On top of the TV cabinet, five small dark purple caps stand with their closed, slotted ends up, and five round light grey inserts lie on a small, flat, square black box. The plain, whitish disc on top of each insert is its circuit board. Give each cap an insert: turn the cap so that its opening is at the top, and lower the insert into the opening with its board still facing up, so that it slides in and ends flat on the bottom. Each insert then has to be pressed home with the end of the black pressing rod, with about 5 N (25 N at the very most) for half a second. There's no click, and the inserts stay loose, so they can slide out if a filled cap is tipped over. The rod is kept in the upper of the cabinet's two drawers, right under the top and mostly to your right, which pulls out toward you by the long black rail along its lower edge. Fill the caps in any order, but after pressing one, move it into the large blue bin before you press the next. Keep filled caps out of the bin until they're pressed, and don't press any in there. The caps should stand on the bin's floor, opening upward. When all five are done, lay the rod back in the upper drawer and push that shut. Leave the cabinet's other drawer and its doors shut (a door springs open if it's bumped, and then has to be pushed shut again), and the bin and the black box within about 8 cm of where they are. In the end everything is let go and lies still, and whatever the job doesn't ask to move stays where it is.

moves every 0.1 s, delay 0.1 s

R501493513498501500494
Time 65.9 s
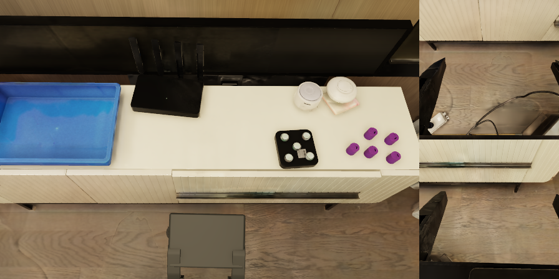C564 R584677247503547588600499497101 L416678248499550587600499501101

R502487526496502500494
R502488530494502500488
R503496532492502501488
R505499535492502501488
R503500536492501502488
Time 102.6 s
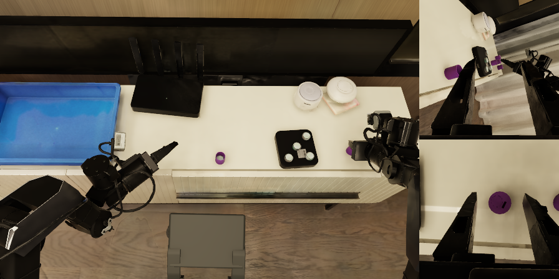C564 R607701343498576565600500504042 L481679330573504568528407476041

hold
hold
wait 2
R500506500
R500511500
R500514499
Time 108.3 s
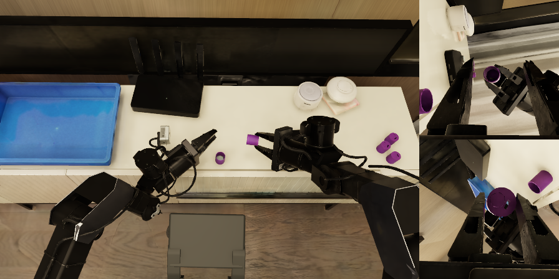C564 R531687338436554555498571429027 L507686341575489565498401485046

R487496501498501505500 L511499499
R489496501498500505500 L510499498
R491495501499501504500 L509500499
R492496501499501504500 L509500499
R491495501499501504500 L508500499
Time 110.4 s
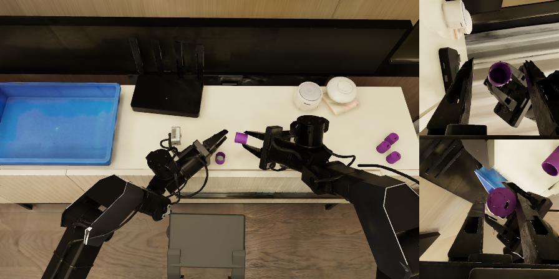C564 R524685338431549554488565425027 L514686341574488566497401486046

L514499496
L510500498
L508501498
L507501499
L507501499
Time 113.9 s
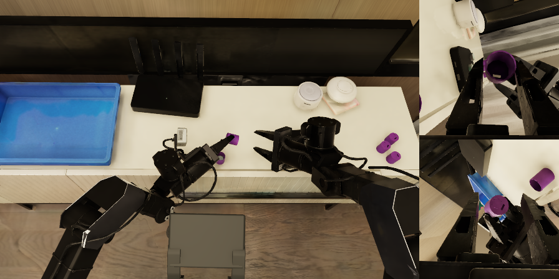C564 R531686337436553556504575434038 L516687339574498567516404479027

R512502498510493485500 L489506498505498518500
R512502498510493485500 L489505498504499518500
R512503497509493484500 L488504498504499518500
R512503497509493484500 L488504498505500519500
R512502497509493485500 L489505497504500519500
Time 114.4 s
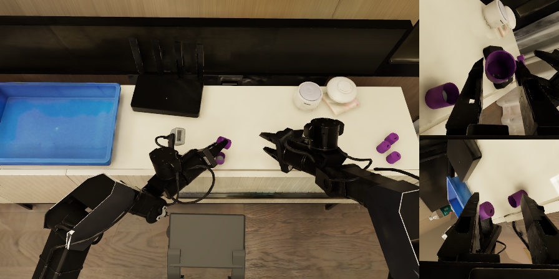C564 R537688337444559558533581451037 L511690338570515570547417471027

R512502497508492485500 L489505497504501518500
R512503497508492484500 L489504497504502518500
R512503498508492484500 L489505498504502518500
R512502498507492484500 L489504498503502518500
R512503497507492484500 L489505497503503518500
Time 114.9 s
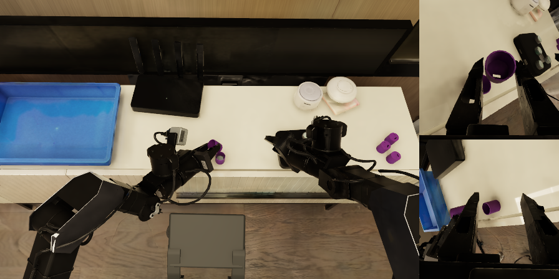C564 R542690336452564561561574470037 L506693337563532571571440464027

R512502498507492484500 L489504497503504518500
R512502497506491484500 L489504497503504518500
R512502497506491484500 L490504498503504519500
R512502498506491484500 L490504498502505518500
R512502498506491484500 L491502497502506517500
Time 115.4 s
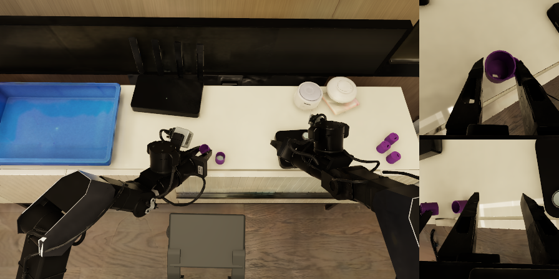C564 R547691335462568562583555490037 L500697335555549568584469455027

R512503497505491483500 L491505498502506517500
R512504497504490483500 L492507498502506517500
R511503497503490484500 L495519499501506515500
R511503498503491485500 L499526499500505512500
R508501498502494490500 L500525499499503509500
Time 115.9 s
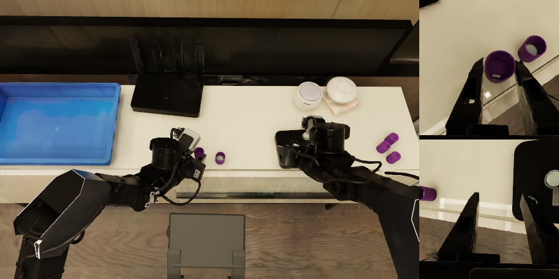C564 R553694334471573562595529510037 L496702335546560565584494446027

R508501498502494490500 L499519499499501504500
R510502498503491486500 L498510501
R511504498503490484500 L498505502
R511506498502491485500 L499502501
R507510498501495491500
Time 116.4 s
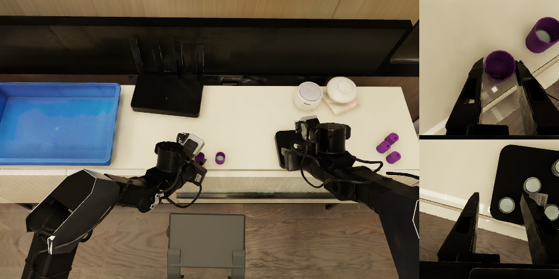C564 R557694335479575563597506525037 L496708335544563564583499445027

R504513498500499497500
R502512498
R502513498
R502512498499499498500
R502512498
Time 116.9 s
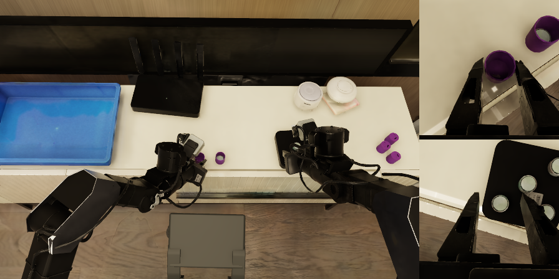C564 R558697334481575564596501527037 L496709335544563564583499445027

R502512498
R502509498
R502506498
R502504499
R502503499
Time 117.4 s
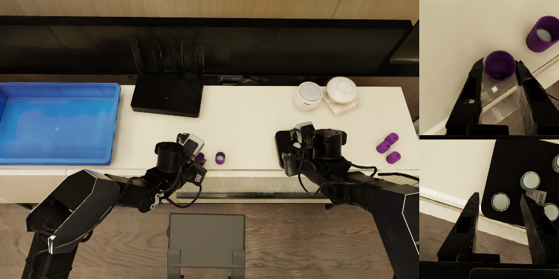C564 R559700334481575563596500528037 L496709335544563564583499445027

R501502499
hold
hold
hold
R500511500 L500500500500500500516
R501521499 L500500500500500500516
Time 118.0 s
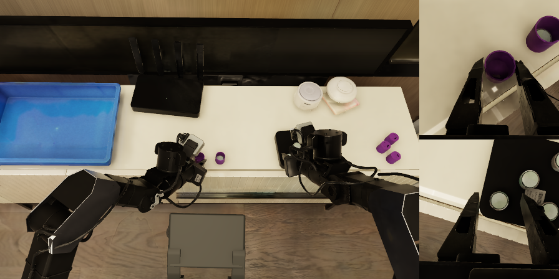C564 R559701334482575563596500528037 L496709335544563564583499445029

R501524498 L500500500500500500510
R500520497
R499510499499500500494
R499504500500499500494
R500500501500500500488
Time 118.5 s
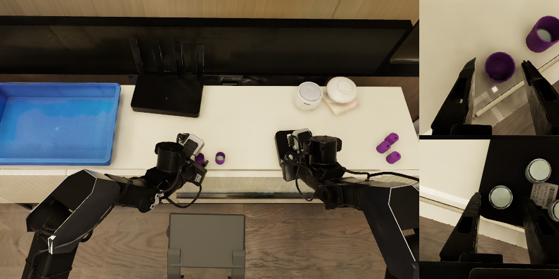C564 R559708334482576563596499528034 L496709335544563564583499445041

R500499501500500500488
R500499501500500500488
R500500500500500501488
R500500500500500500489
R500500500500500500490
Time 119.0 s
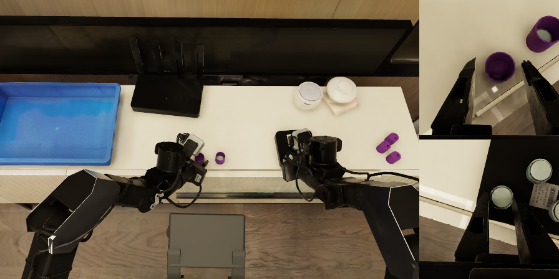C564 R559708334482576563596500528020 L496709335544563564583499445041

R500499500500500500494
R500500500500500500494
R500500500500500500494 L500491500
R500500500500500500504 L500484500
L500480500
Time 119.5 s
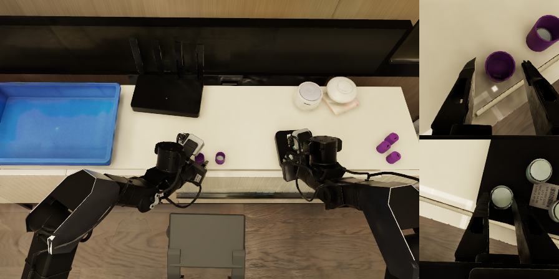C564 R559708334482576563596500528020 L496708334544564564583499444041

L501481500
L502486499
L502490498
L502490498
L502490499
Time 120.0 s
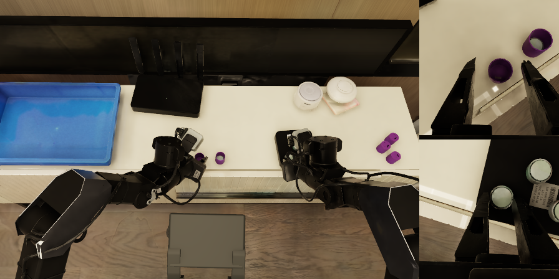C564 R559708334482576563596500528020 L496702335544563564583499444041

L501490499
L501491499
L502494499
L502496499
L502498498
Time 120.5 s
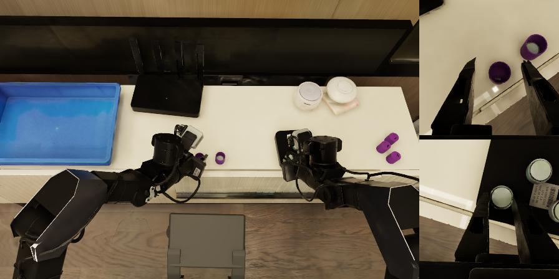C564 R559708334482576563596500528020 L496698335544563564583499444041

L501499498
L501499498
L501498499
L501499499
hold
hold
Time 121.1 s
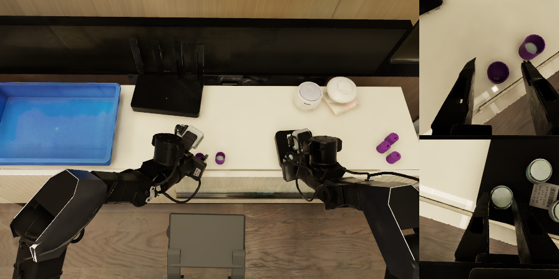C564 R559708334482576563596500528020 L496698335544563564583499444041

hold
R499485500 L495496499500498495500
R497470500500498500500 L489493498499496489500
R497463501 L486492499500495488500
R483465504503497501500 L482492500499494488500
R469475501502495501500 L482492498499494486500
R470485499501495501500 L484493499500496490500
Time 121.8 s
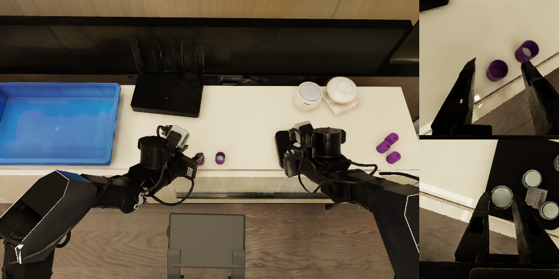C564 R557698333481577561595499531020 L492694333551555566585481450041

R468493498500495501500 L485494500499496491500
R465497498500496500500 L486494499498496488500
R459499498500495501500 L485493500499496488500
R457502497500494501500 L483493499499496488500
R457502497500495501500 L484493498498496488500
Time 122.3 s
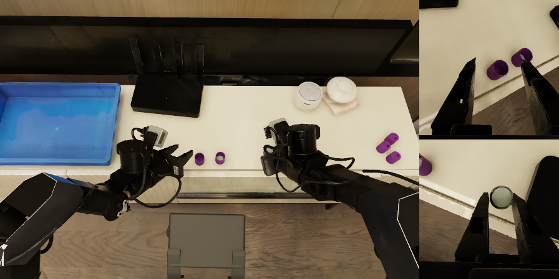C564 R541695333477576561593498538020 L486690333557545569582463457041

R458502496499495501500 L484493499498496489500
R458502496499495501500 L484493500499497488500
R458502496500495501500 L484493499499497487500
R458503496500495501500 L483494499498497488500
R458504496499495500500 L484493499498498488500
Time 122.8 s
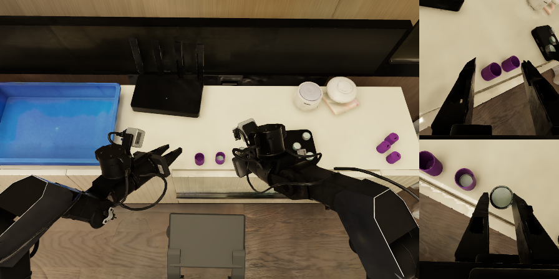C564 R523695332472576559590499544020 L480687332563534570573443463041

R457503496499495500500 L484492499498498488500
R457503496499495501500 L484493499498498489500
R461506495499496501500 L484493499497498488500
R468509496499496500500 L485493499497498489500
R474509496499497500500 L486495499498498491500
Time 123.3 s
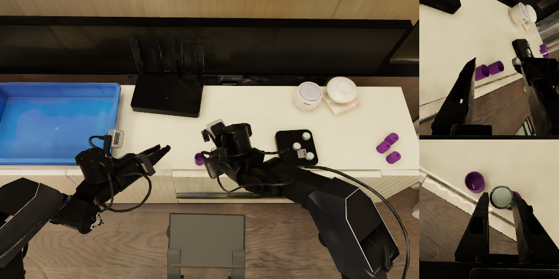C564 R506695331468576557587499550020 L473683330567524570559426468041

R480508497500498500500 L489495500499499493500
R487510498 L489496500499500493500
R493511499 L490496499499500493500
R496510500 L490497500499499494500
R498509500 L492498499498499494500
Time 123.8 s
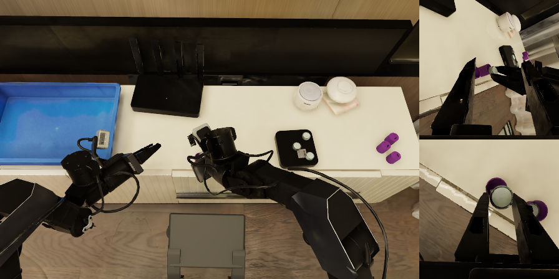C564 R499699331467576556586499552020 L469680330570516570548417471041

R498509500 L492498500498499494500
R499509500 L492499500499500495500
R499508500 L495501500
R500507500 L497502500
R500504500 L499502500
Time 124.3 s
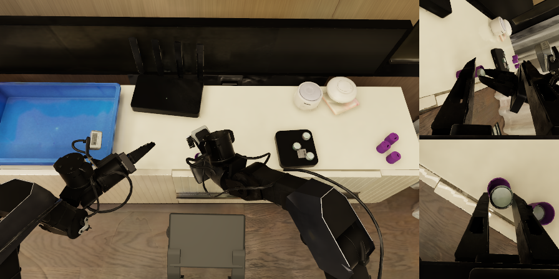C564 R499702331467576556586499551020 L467678330571512570541413473041

R500503500 L498501500
hold
hold
hold
R498502502
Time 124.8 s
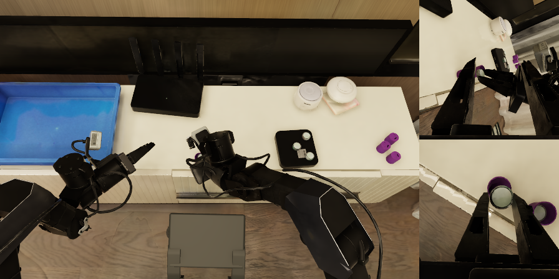C564 R499703331467576556586500551020 L466678330571512570541413473041

R497505504
R496507505
R496507505
R497505503
R499506501
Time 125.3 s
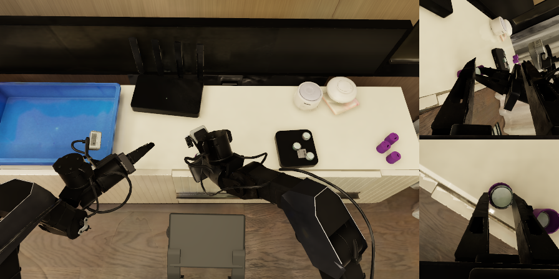C564 R497705332467575557586500551020 L466679330571512570542413473041

R500506500
R500507500
R500507500
R500506499
R500503499
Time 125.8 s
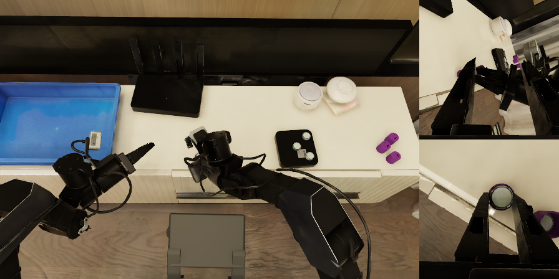C564 R497707333467575557586500551020 L466679330571512570542413473041

hold
hold
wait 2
R500501499499499500515
R500501499499499500515
R501501500500500499510
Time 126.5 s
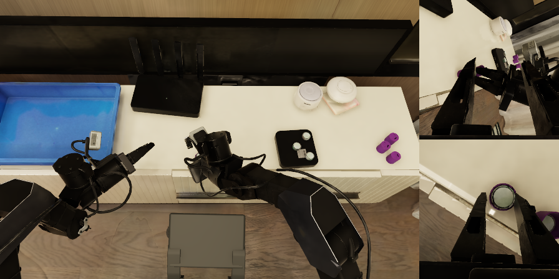C564 R497707333466575556586500551028 L466679330571512570542413473041

hold
hold
hold
R502480500
R505460500
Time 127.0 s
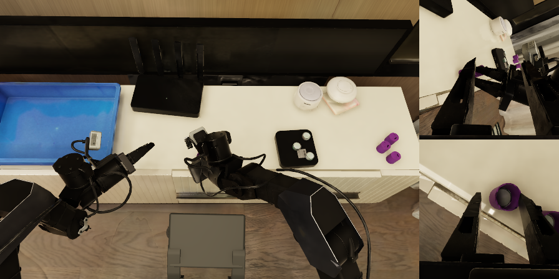C564 R497707332467576556586500551034 L466679330571512570542413473041

R518461502500502501509
R528465507503505503509
R533478506502506502505
R537486505501506501500
R538489504501506501500
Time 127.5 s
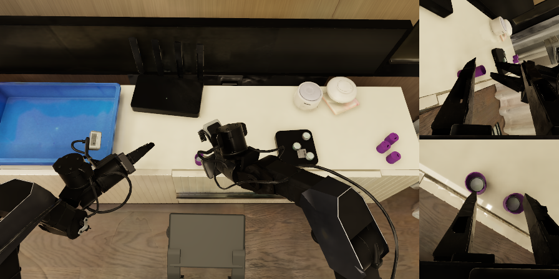C564 R507698332470577556587499549042 L466679330571512570542413473041

R542491504501506501500
R528489505502505502500
R529489505502505501500
R532491504501505501500
R541492504501506501500
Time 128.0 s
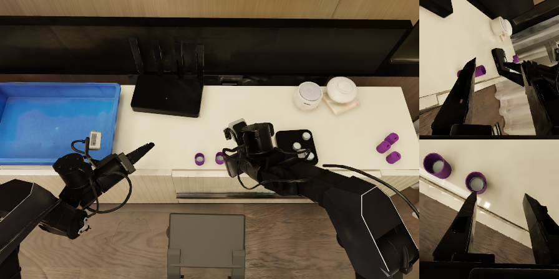C564 R522698332473578557590499543042 L466679330571512570542413473041

R529491505502505501500
R529490504502505501500
R532492503502505501500
R541493504501506500500
R529492504502504500500
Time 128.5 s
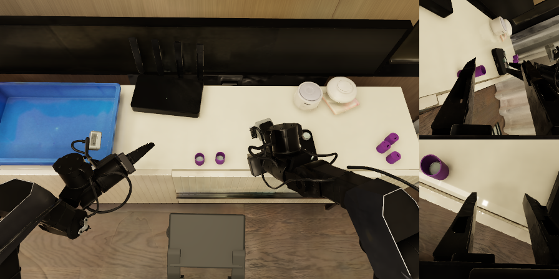C564 R537698333477578558593500537042 L466679330571512570542413473041

R529491504502505500500
R532493503502505501500
R541493504502506500500
R529493503502505500500
R528492503502504500500
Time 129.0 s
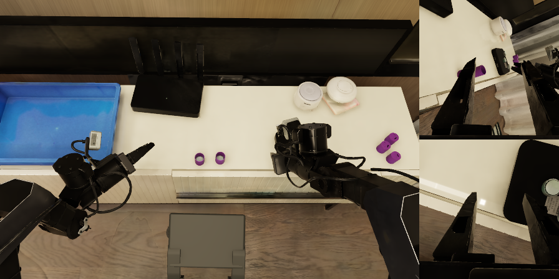C564 R552697334482579559596500529042 L466679330571512570542413473041

R532493503502504501500
R542494504502506500500
R529493503502505499500
R528493503502504499500
R531493503502504500500
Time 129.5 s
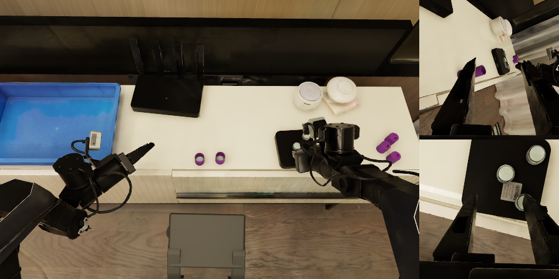C564 R566697334485578560597500523042 L466679330571512570542413473041

R542494503502506500500
R529495503502504499500
R529495503502504499500
R531495503502504500500
R541495503501506499500
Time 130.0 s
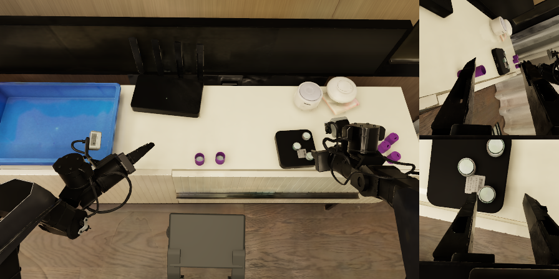C564 R580697334489578561598501518042 L466679330571512570542413473041

R529495503501504499500
R528495503502504499500
R532497502502504500500
R541498502501506499500
R529497503501504499500
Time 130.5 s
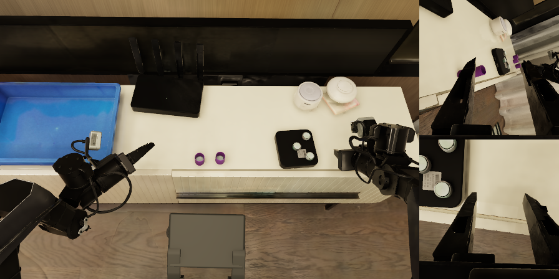C564 R595696335493578563599500511042 L466679330571512570542413473041

R528497503501504499500
R531498502501504500500
R540498502501505499500
R528499502501504499500
R528499502501504500500
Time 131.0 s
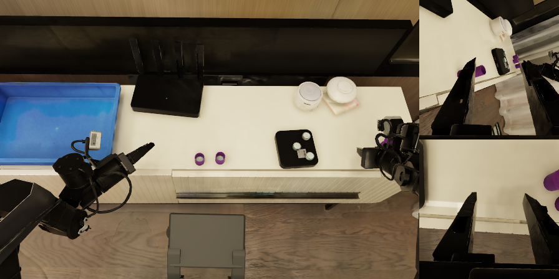C564 R610695335498577564600499504042 L466679330571512570542413473041

R532498503501504500500
R542497502501506499500
R529499501501504499500
R526501501501503500500
R524501502501503500500
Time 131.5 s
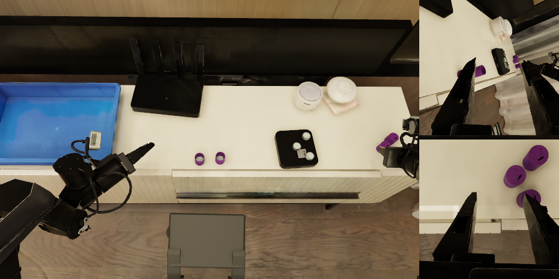C564 R624695336502577564600499498042 L466679330571512570542413473041

R527501502501504499500
R523502501501503500500
R514501501
R508505501
R503507502
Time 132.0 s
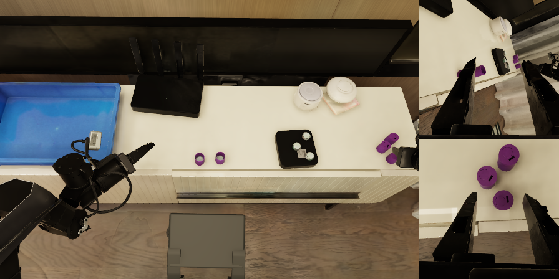C564 R633697336505576565600499494042 L466679330571512570542413473041

R502508502
R501507502
R501506501
R500506501500501500500
R500507501
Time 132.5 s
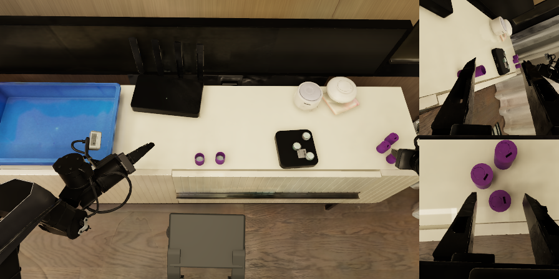C564 R635700336505576565600499494042 L466679330571512570542413473041

R500504502
R499501502
R498499502
R498498502
R498497502
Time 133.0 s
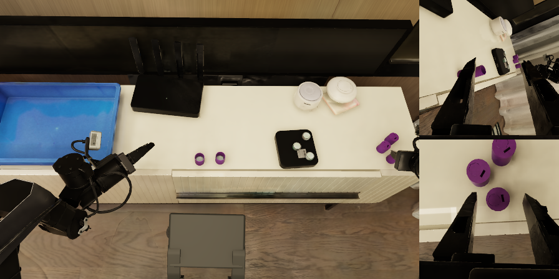C564 R635702336505577564600499493042 L466679330571512570542413473041

R498497502
R498498502
R499498502
hold
hold
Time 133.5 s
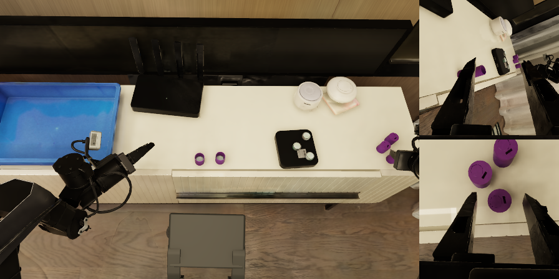C564 R635702336505576564600499493042 L466679330571512570542413473041

hold
R500506500
R500511500
R500513500
R500514499
R500512499
R500509500
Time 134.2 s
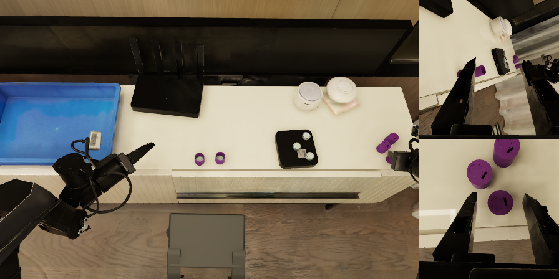C564 R635705337505576565600499493042 L466679330571512570542413473041

R500508500
R500509500
R500510499
R500508499500500500494
R500505499500500500494
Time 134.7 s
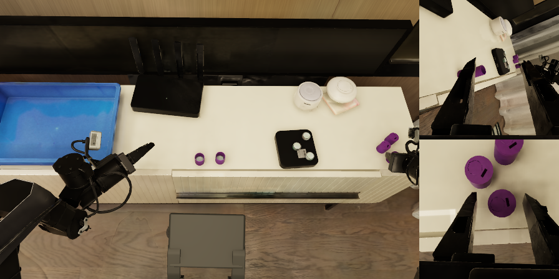C564 R635708337505576565600498494041 L466679330571512570542413473041

R500502499500500500488
R500501499500500500488
R500501500500500500488
R500501500500500500488
R500500500500500501488
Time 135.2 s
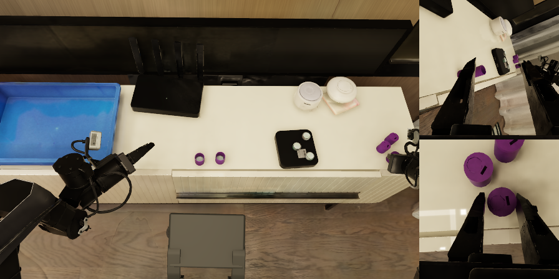C564 R635709337505576565600498494027 L466679330571512570542413473041

R500500500500500500494
R500501500500500500494
R500501500500500500494
R500500500500500500504
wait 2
R499485500500503506500
R498470500501505512500
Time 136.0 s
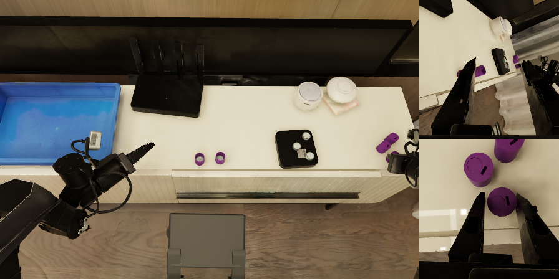C564 R635709337504576565600500493026 L466679330571512570542413473041

R499468500501504511500
R491467503502506511500
R478472502501508515500
R466480501501506516500
R460486502501505514500
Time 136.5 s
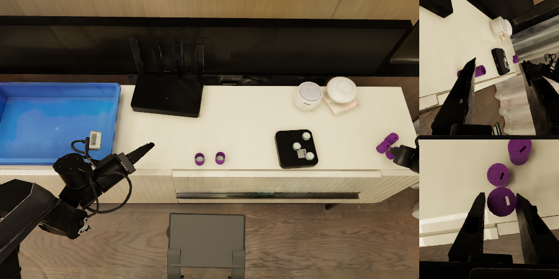C564 R629699337493576565595525481026 L466679330571512570542413473041

R465492501500503511500
R465493501500503511500
R463492501500505513500
R467492500500503511500
R465491501500502511500
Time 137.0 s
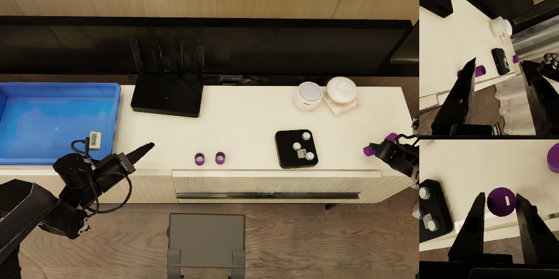C564 R612696337483574566585545472026 L466679330571512570542413473041

R463491501499504513500
R466493501499503511500
R465493501499503511500
R463493501498504513500
R467493500498503511500
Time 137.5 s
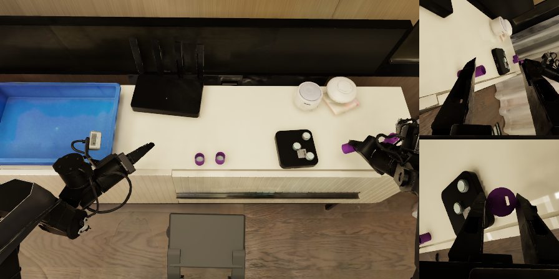C564 R596694337472571565571561464026 L466679330571512570542413473041

R466493500498503511500
R463493500497504513500
R466493500498502511500
R466493500498503511500
R464493500496504513500
